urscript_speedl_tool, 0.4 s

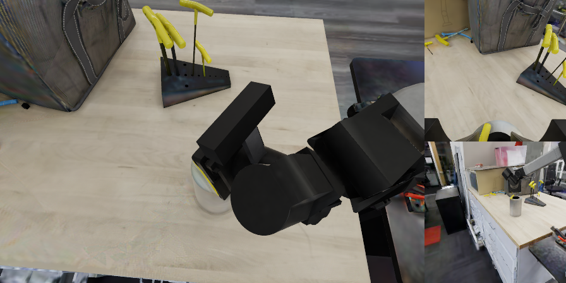R 2 382 167, -68 45 58, 63 -5 78, 43. Camera 574, 1 89 46, 100 -1 0

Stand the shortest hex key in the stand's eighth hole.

speedl(in_tool([-0.023, -0.035, -0.013, 0.07, 0.01, -0.04]), a=5)
rq_move(104)
